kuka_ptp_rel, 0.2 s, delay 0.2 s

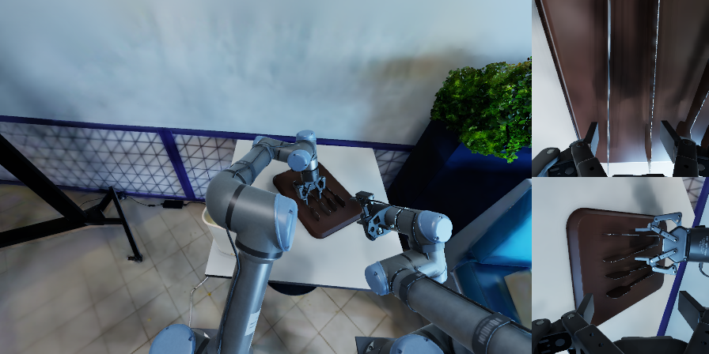R joints -69 -77 -147 -2 97 -98, 452 -240 942, 61 36 -70, 60 37 71, 87. L joints -109 -134 -67 -84 73 -48, 590 -116 804, -33 -20 -92, 51 -86 0, 66. Camera -61 75 1702, 65 2 -76, 4 -100 1

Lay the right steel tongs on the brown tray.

R: GRIP(87.6)
L: PTP_REL {A1 0.82, A2 3.64, A3 1.73, A4 -5.63, A5 0.22, A6 0.81}
